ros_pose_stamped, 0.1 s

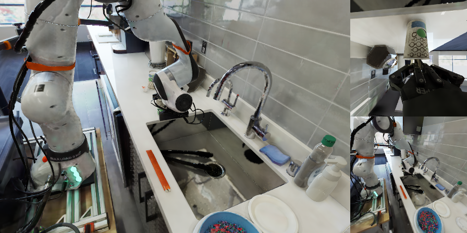R 431 275 300, 7 92 -39, -100 7 0, 11. Camera 125 -607 806, 33 75 -57, 93 -37 5
pose: {position: {x: 0.4309, y: 0.2753, z: 0.3000}, orientation: {x: -0.568, y: 0.611, z: 0.375, w: 0.404}}
gripper: {position: 0.0108}

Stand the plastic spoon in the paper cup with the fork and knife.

pose: {position: {x: 0.4377, y: 0.2784, z: 0.2960}, orientation: {x: -0.567, y: 0.610, z: 0.377, w: 0.406}}
gripper: {position: 0.0265}
